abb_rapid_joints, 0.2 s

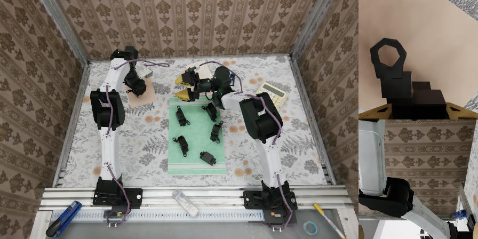R joints 25 131 83 61 -74 104, 404 60 195, -17 98 6, -4 5 -100, 77. L joints -3 141 132 -76 4 35, 500 268 53, 8 -6 -99, -63 -77 -1, 30. Camera -146 -2 943, 47 6 -88, 3 -100 -5
T_ROB_R: MoveAbsJ [24.5,130.9,83.1,60.9,-74.3,103.9], vmax, fine, tool0;
T_ROB_R: g_MoveTo 77.3;
T_ROB_L: MoveAbsJ [-3.2,141.1,132.1,-76.2,3.5,35.4], vmax, fine, tool0;
T_ROB_L: g_MoveTo 30.2;

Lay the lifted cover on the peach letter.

T_ROB_R: g_MoveTo 78.1;
T_ROB_L: MoveAbsJ [-3.5,142.0,131.9,-76.4,3.7,35.6], vmax, fine, tool0;
T_ROB_L: g_MoveTo 0.0;
